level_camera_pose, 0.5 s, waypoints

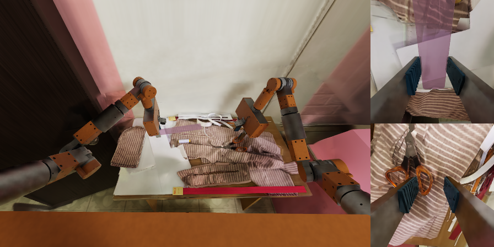R 266 634 461, -17 98 -3, -19 -1 98, 39. L -132 646 478, 12 99 -3, 9 -4 -100, 36. Base. Camera 699, 0 77 64, 100 0 0
R566658365483598497481499598039 L467662370512599497509496400036 B500500500

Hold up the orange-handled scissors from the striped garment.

R566658365483599497481499598038 L465659370511599500517498401000
